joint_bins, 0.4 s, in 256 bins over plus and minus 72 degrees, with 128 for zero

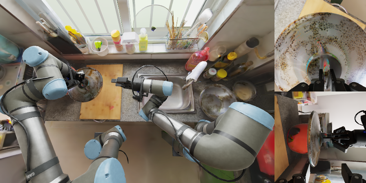R joints -39 -103 -123 34 119 -96, 392 164 353, 15 97 -16, 2 16 99, 60. L joints -60 -75 -102 -92 88 181, 402 381 331, 0 -2 -100, -49 87 -2, 13. Camera 177 4 998, 24 4 -97, 1 -100 -4

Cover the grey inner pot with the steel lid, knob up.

128 129 128 127 127 128 176 128 128 128 129 129 128 0
